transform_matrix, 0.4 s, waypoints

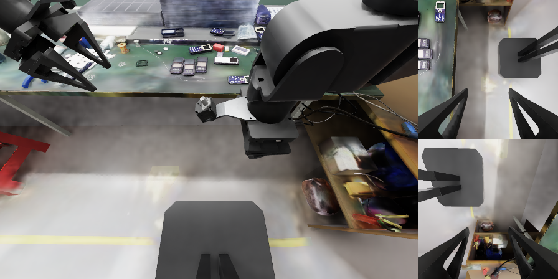R 359 -62 142, 1 0 -100, 100 2 1, 75. L 476 258 212, 0 -47 -88, -100 1 0, 75. Base. Camera 219 24 382, 50 0 -87, 0 -100 -1
right matrix: -0.020 1.000 0.006 0.359 1.000 0.020 0.005 -0.062 0.005 0.006 -1.000 0.142; gripper: 0.075
left matrix: -0.006 -1.000 -0.004 0.476 -0.880 0.007 -0.475 0.258 0.475 0.000 -0.880 0.212; gripper: 0.075
base: 0.000 0.000 0.000

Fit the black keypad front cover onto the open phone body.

right matrix: -0.020 1.000 0.006 0.359 1.000 0.020 0.006 -0.062 0.005 0.006 -1.000 0.142; gripper: 0.076
left matrix: -0.007 -1.000 -0.006 0.476 -0.880 0.009 -0.475 0.258 0.475 0.002 -0.880 0.211; gripper: 0.076
base: 0.019 -0.003 0.000
